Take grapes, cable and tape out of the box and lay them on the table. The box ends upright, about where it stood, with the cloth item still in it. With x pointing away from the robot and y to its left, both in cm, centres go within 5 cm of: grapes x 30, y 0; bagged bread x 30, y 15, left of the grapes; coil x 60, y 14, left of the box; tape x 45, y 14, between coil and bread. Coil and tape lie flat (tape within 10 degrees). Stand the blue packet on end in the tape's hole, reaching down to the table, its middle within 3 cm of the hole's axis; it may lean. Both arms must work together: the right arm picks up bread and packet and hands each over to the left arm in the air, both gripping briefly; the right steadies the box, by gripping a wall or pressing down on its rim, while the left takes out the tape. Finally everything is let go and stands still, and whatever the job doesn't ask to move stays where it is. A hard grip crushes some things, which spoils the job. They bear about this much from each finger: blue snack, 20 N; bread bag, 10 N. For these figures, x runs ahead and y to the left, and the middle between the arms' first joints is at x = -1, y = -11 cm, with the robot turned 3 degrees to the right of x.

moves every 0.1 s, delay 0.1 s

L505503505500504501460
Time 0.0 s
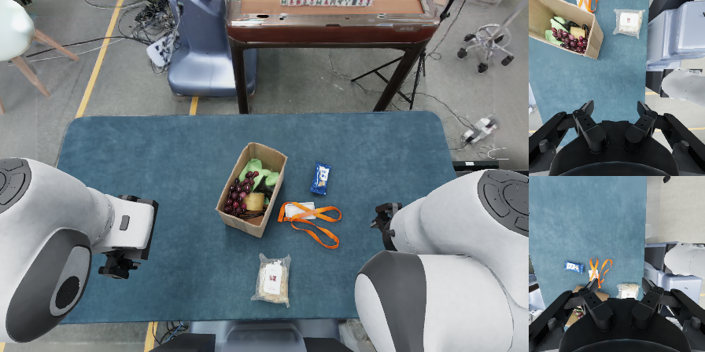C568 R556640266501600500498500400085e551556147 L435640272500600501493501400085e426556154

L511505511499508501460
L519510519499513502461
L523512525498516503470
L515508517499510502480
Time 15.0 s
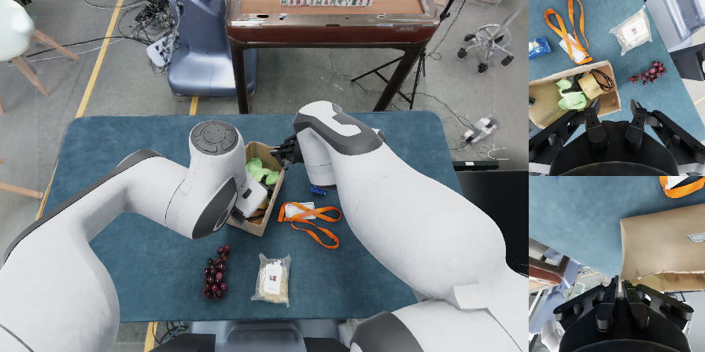C568 R507680345437569535451499413006e544565233 L477666299495600497441495419060e436549204

L509503523500483496500
L507503521500485496500
L505503515501490497500
L504503511500492498500
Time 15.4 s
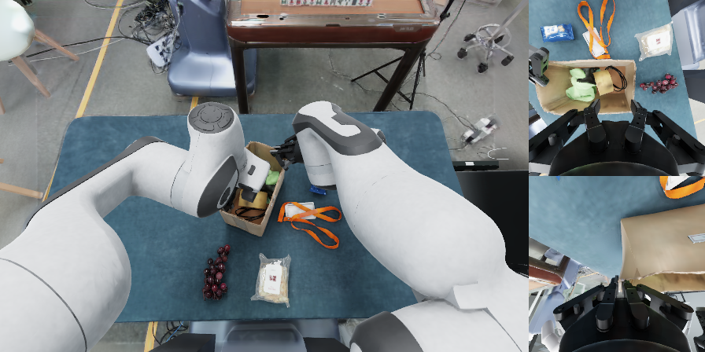C568 R507680345437570535451500413006e544565233 L480667307501600497459498409060e437551211

L504502510500492498500
L504502512500492498500
L503502510500493499500
L502501506500495499500
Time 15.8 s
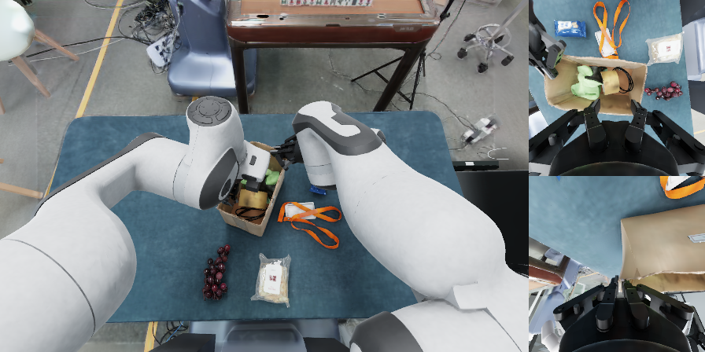C568 R507680345437570535451500413006e544565233 L482668311504600498471499404060e437552214

L502501506500496499500
L502502507500495498500
L503502509500494498500
L502502506500496499500
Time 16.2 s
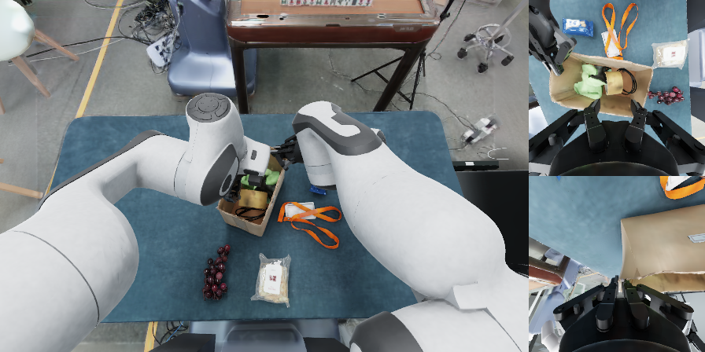C568 R507680345437570535451500413006e544565233 L483668313506600498477500403060e437553216

L501501503
hold
hold
hold
L503510500501500500524
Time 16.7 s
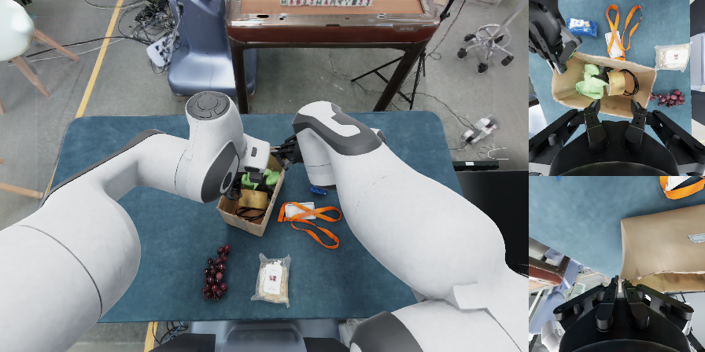C568 R507680345437570535451500413006e544565233 L483669315507600499480500402060e438553217

L506519500503499500524
L509531499504498499521
L510533499505498499512
L507530500504498499500
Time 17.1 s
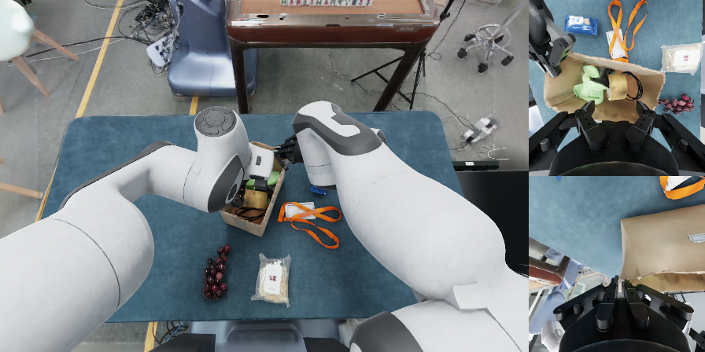C568 R507680345437570535451500413006e544565233 L486675314507600502482503402081e439554219

L505527500
L502524500
L501524501
L502522501
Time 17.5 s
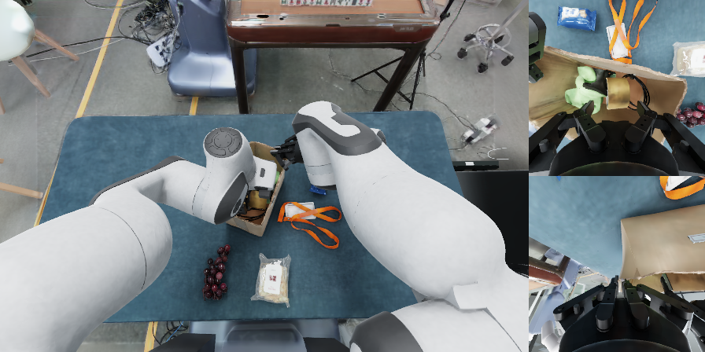C568 R507680345437570535451500413006e544565233 L488688314508600505483506402084e441558226

L502521500
L501514500
L499508501
L499503501
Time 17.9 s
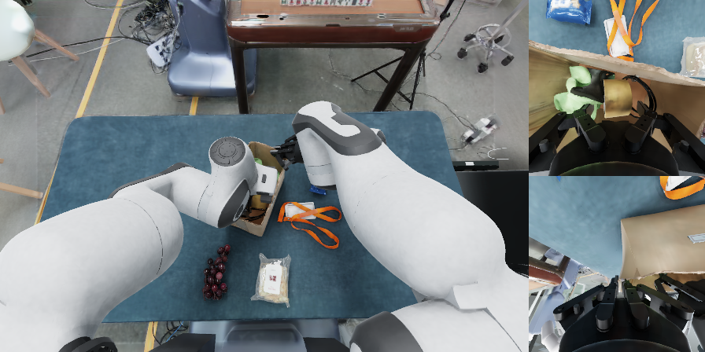C568 R507680345437570535451500413006e544565233 L489696314508600505483506402084e442561230

L500503501
L500504500
L500504500
L499502503501502500500
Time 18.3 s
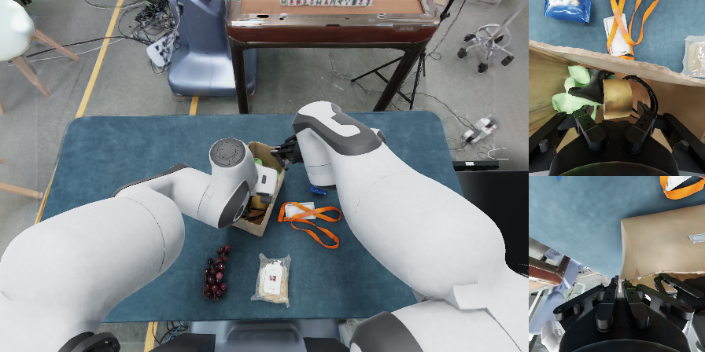C568 R507680345437570535451500413006e544565233 L489697314508600505483506402084e443561231

L500501505501504500500
L500500507500506500500
L500500508500507500500
L500500508499506500500
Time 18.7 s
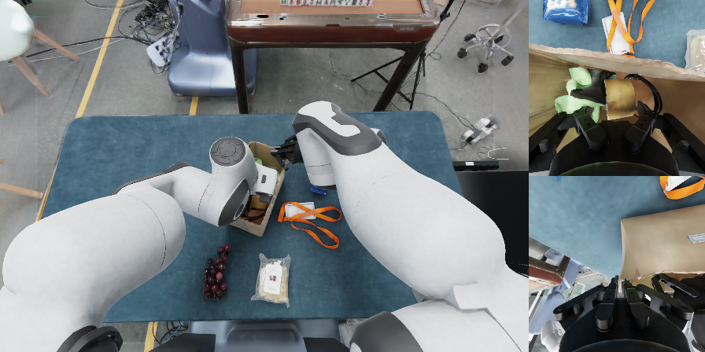C568 R507680345437570535451500413006e544565233 L489697316509599506477507403084e443562232

L500500506500505500500
L500500504499503500460
L499498501498501501460
L499497500496501501460
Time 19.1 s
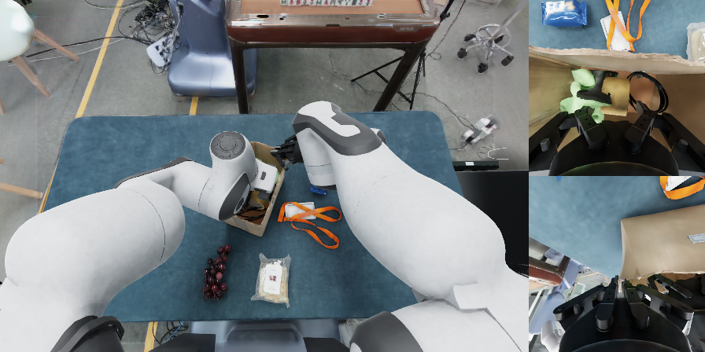C568 R507680345437570535451500413006e544565233 L489697318508600504471506404076e442563234

L500495501495501501460
L500497500496500501460
L500497500497500500460
L500499499498500500460
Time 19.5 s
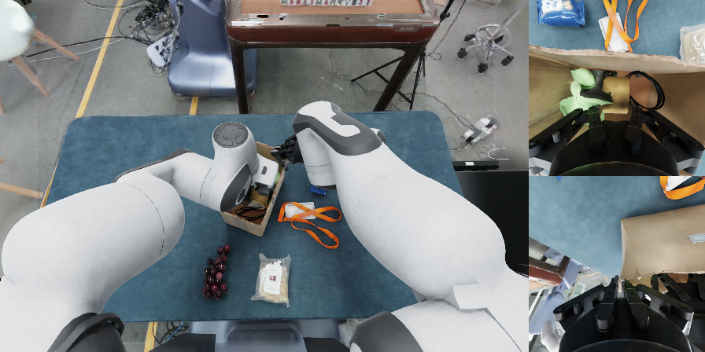C568 R507680345437570535451500413006e544565233 L489695318507600499471501404049e442563234

L500499500499500500460
L500500500500500500460
hold
L499492498
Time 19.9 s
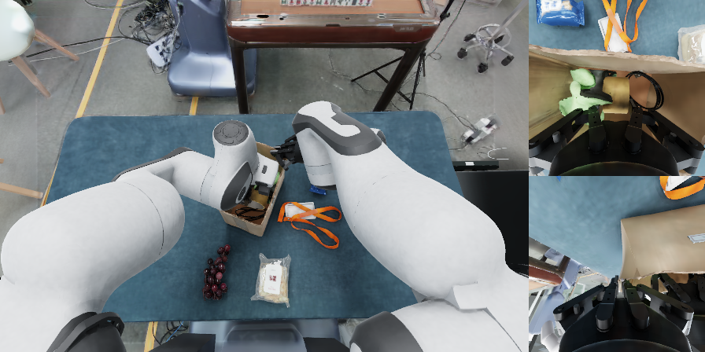C568 R507680345437570535451500413006e544565233 L489695318506600498471500404049e442563234

L497483496
L495475494
L495473494
L495470496499500498490
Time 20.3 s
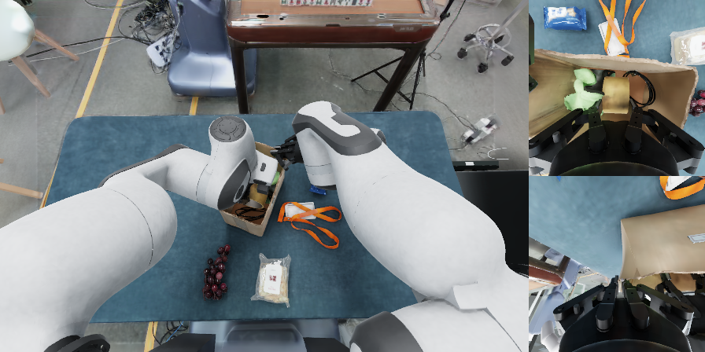C568 R507680345437570535451500413006e544565233 L488690317506600498471500404049e441560231

L494465497499500497490
L491456498498500496490
L491451498498500496490
L492452499498500495490
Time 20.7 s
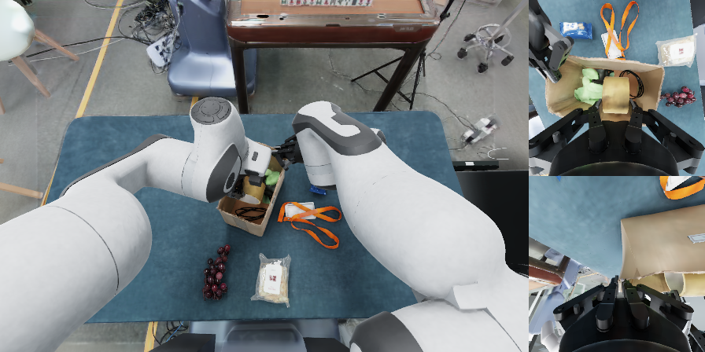C568 R507680345437570535451500413006e544565233 L485673316510599497471500404049e438555221

L492454500499500495490
L494466499499501496490
L496474499
L499488499
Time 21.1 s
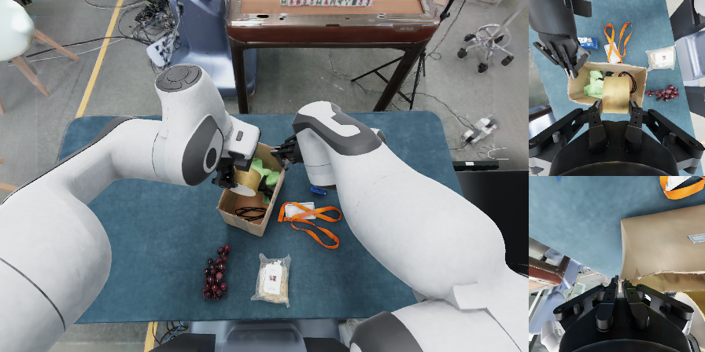C568 R507680345437570535451500413006e544565233 L482657316516599496471501404049e435552213

L499496500
hold
hold
hold
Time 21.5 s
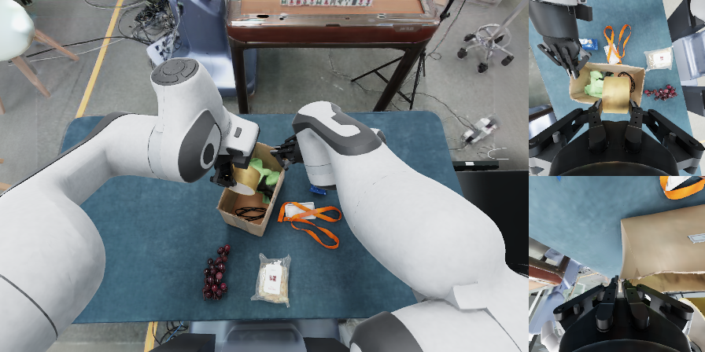C568 R507680345437570535451500413006e544565233 L482654316516599495471500404049e435551212

hold
L491500497496498499490
L482500495493496499490
L470499493490494499490
L467499493490493499490
L473499493491495499490
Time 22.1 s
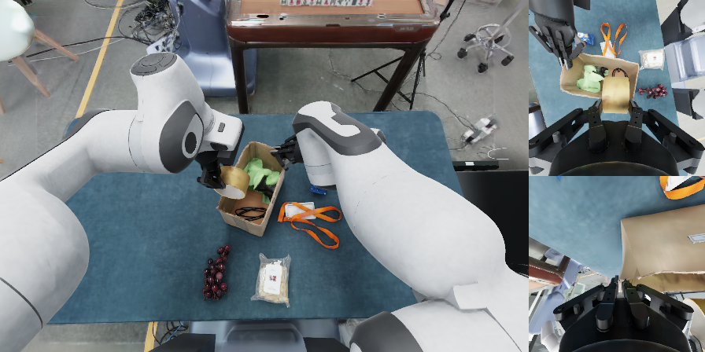C568 R507680345437570535451500413006e544565233 L473654314518597486477490403049e434552213

L474499494491495499490
L473499492489494499490
L470500493490494499490
R500500500500500501540 L468499493490494499490
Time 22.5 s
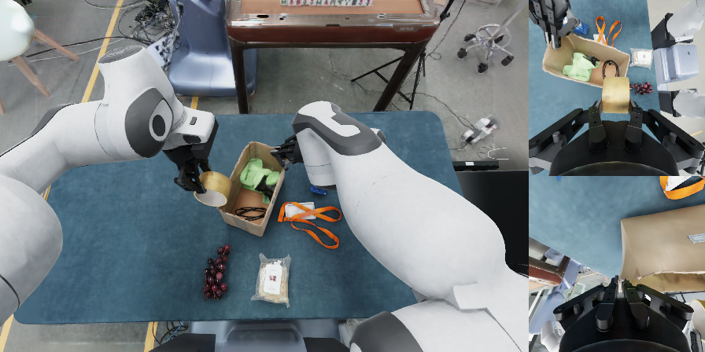C568 R507680345437570535451500413006e544565233 L460654311521594474486477404049e431552215

R500499500500500501540 L470499491489493499490
R500499499500500501540 L471499492490494499490
R498496501500500501540 L470500494490494499490
R498495501500500501540 L470501492488493499490
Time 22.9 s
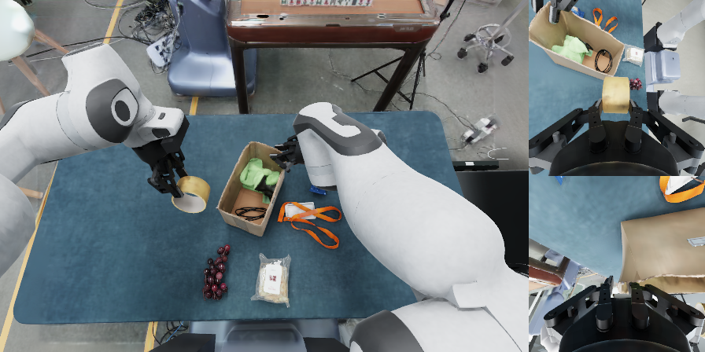C568 R508681345438570534452500412032e544565233 L447654307525589463494463407049e428554219

R499497500500500501534 L474501494490494499490
R504492496500500501524 L473505495489493499490
R510485494500500500515 L474508492487492499490
R509486495500500500505 L481507496491495499490
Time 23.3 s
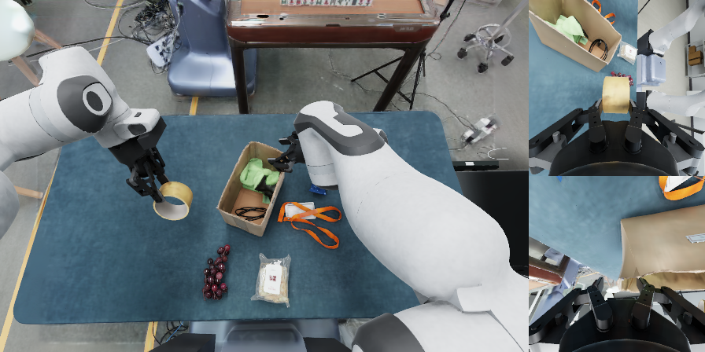C568 R508679345437570535451500413068e545564232 L436655304531582452503448414049e425556225

R511483493 L482511498491494499490
R513481491 L485512494487492500490
R519472489 L480523495484491499490
R519470489 L481530499485490498490
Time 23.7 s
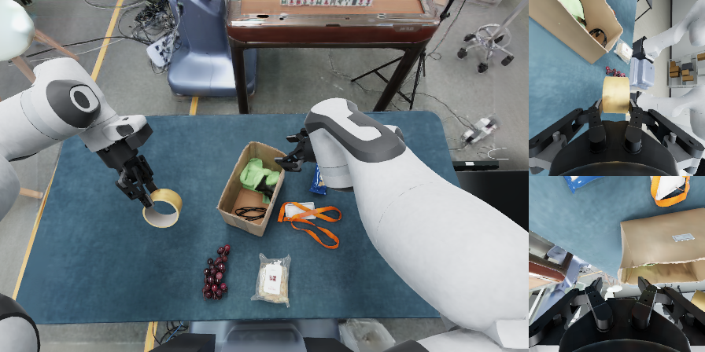C568 R513671342437570535451500413070e547560226 L428661302537573442511435425049e421562234

R515479490 L492530499485491498490
R512484492 L497530499485492499490
R507490495 L497521501491495500490
R503496498 L499522502492495499490
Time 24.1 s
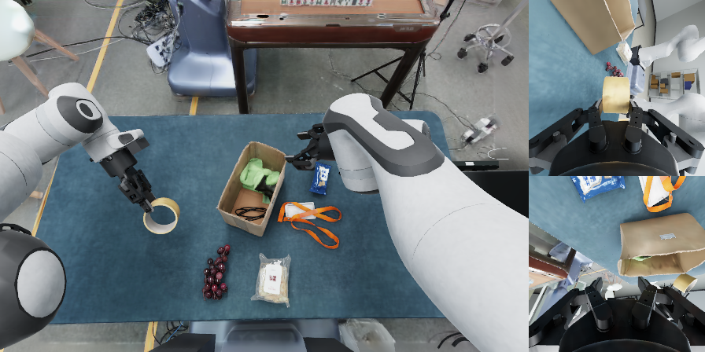C568 R519662339437569535451500413070e550556219 L424674301546559434518421442049e416573246

L500523501490493499490
L500526500489493499490
L499531501489494499490
L501524502489494500490
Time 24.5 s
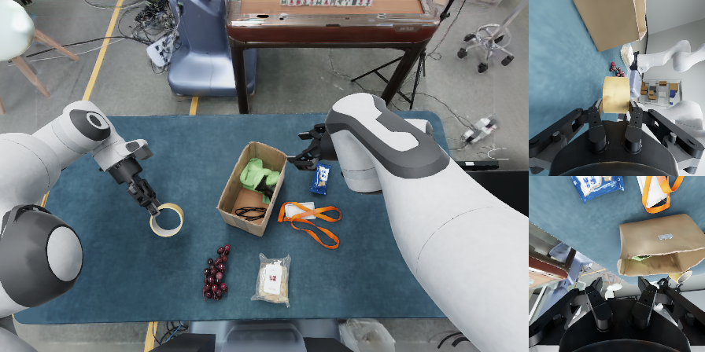C568 R520661338437569535451500413070e550556218 L423685301553549431522413455049e413583254

L501522502491494499490
L500523501493495499490
L499516500495497500490
L499512502496498500490
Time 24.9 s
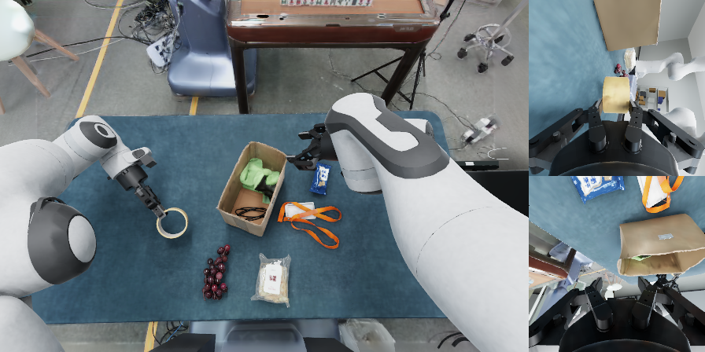C568 R520661338437570535452500413070e550556218 L424694301559541430524409467049e410593259

L501511501497498500490
L500510500
L499507500
L500506501
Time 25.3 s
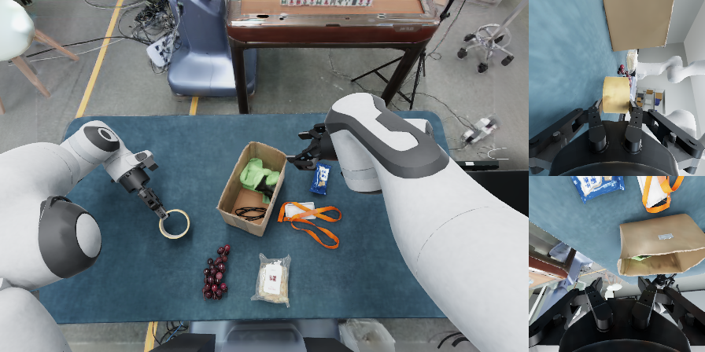C568 R520661338437570535452500413070e550556218 L424700301560538430525408471049e409598262

L500508500
L500508500
L500506500499500500490
L500502501
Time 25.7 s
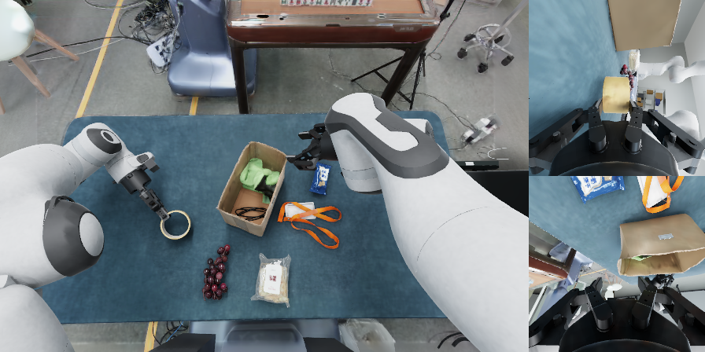C568 R520661338437570535452500413070e550556218 L424703301560538430525408471049e409599262

hold
L500499501499500500526
L499499501499500500526
L499500500499500500526
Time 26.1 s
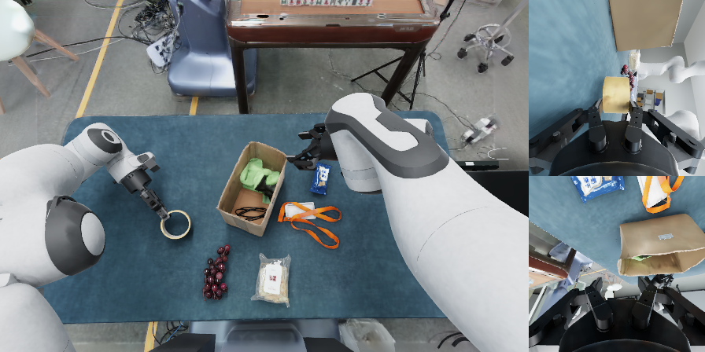C568 R520661338437570535452500413070e550556218 L424703301560538430525407471049e408600263

L500500500500500500520
L500500500500500500511
hold
hold
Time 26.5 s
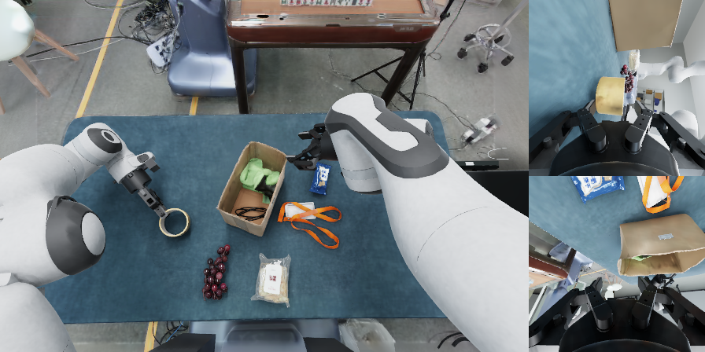C568 R520661338437570535452500413070e550556218 L423703301560537430524407472075e408601263

hold
R502501499501497498500 L496500505
R503502499502493497500 L491500509
R506503499502488495500 L488500513
R509504499503485494500 L488501513
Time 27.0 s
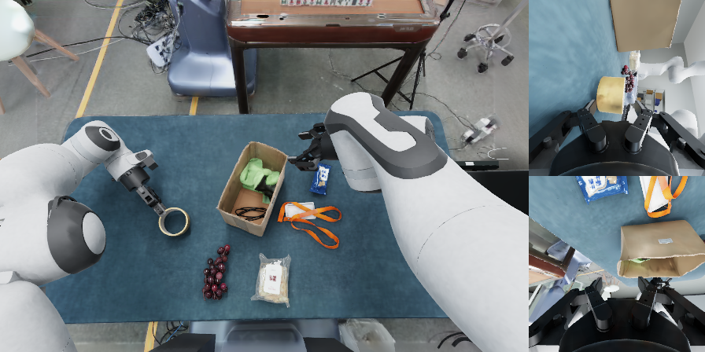C568 R520662338437571531458503409070e550556219 L421703304561538430525407471075e407603263

R511504499503484493500 L490498512501501500500
R509504498503484493500 L491494511502503501500
R509504498503484492500 L494483507506506502500
R509504498504484492500 L497476503510508502500
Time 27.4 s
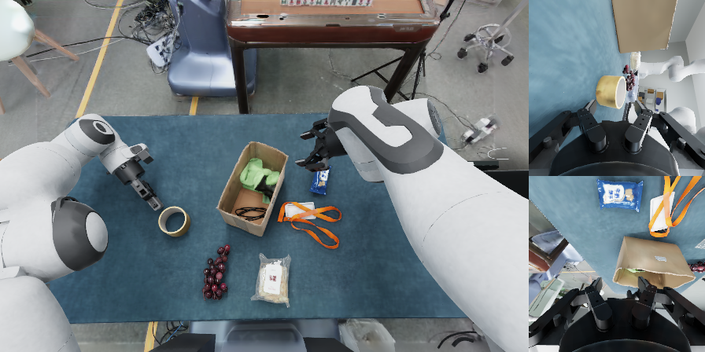C568 R524664337440577520481511402070e551557222 L417701309559540430525408468075e406605263

R510504498503484493500 L500468499513509503500
R510504498503484493500 L499466498514510504500
R506502500502490496500 L499481497509507502500
R505502499502490496500 L499482498509507502500
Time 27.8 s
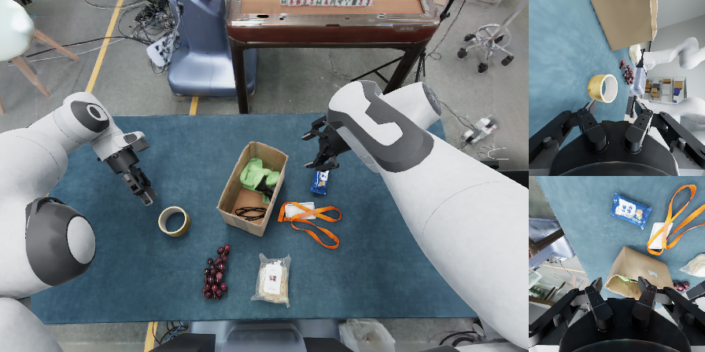C568 R528666336445582512503516401070e551559224 L417689310549553431523416451075e410592259

R507504497503486494500 L498479498511508502500
R506503499502491495500 L499478499509506503500
R506502500502491496500 L501472498509507503500
R508503497503486494500 L498480499511509502500
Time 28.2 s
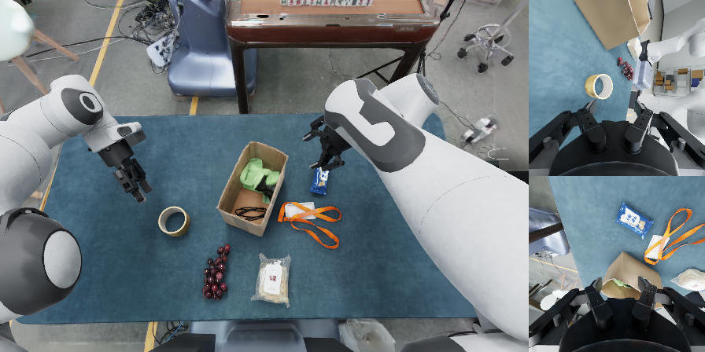C568 R530667336450586506521519404070e551560226 L416678310539565435520425437075e415578251

R506502499501490496500 L499483499509507502500
R506502500502490496500 L504476499510507502500
R508504498503486494500 L506480500512509502500
R510505497503484492500 L519480500515511503465
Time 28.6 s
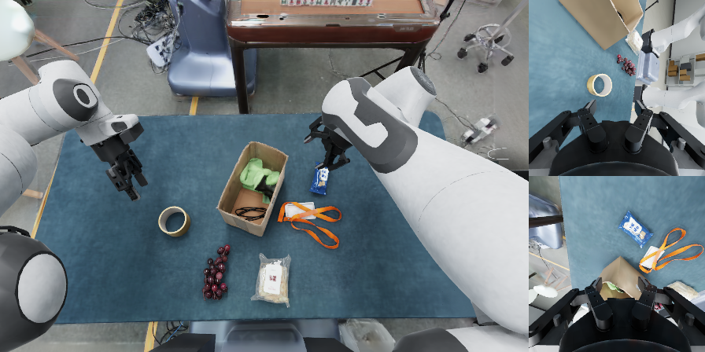C568 R533668335456590501539520410070e551561227 L416670310531575442513436424075e418569243

R509504498503484492500 L528480499516511502465
R508503499503486493500 L534495501513509501468
R507503499502488495500 L533506501510507500478
R506503499502489496500 L533506502509506499487
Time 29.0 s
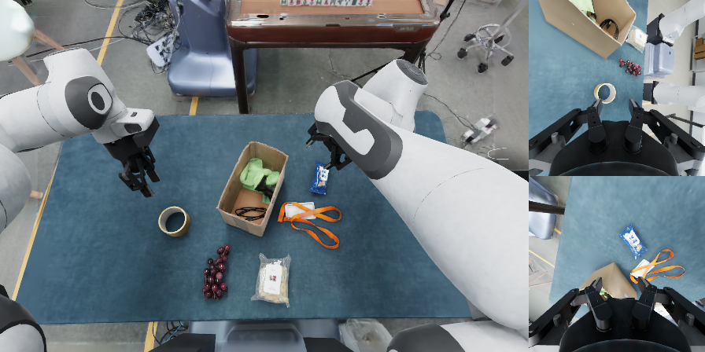C568 R537670335467594497559518422070e550561228 L428663311521586454502453412048e424560231

R507503499502489495500 L534504502509506499500
R506502498503489495500 L534504501509506500500
R505502499503490495500 L535507501509505500500
R504502498501494497500 L522505501505503499500
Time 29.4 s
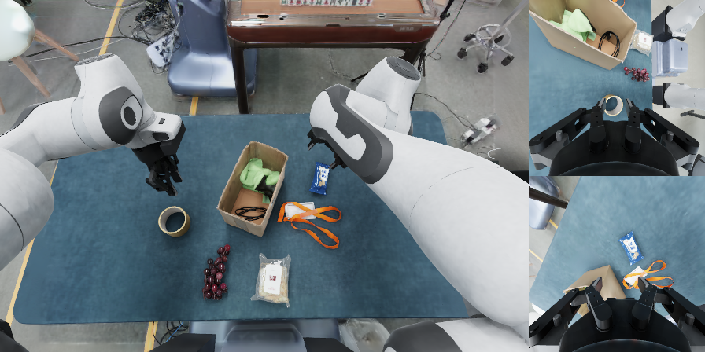C568 R539671335475597496572516433070e550561228 L443665312518592464494465407040e428557226

R505502498501493497500 L520503500505503499500
R505502498502490496500 L525503503507504499500
R506503498502490495500 L538506502509506499500
R503502498502494497500 L526505499505504500500
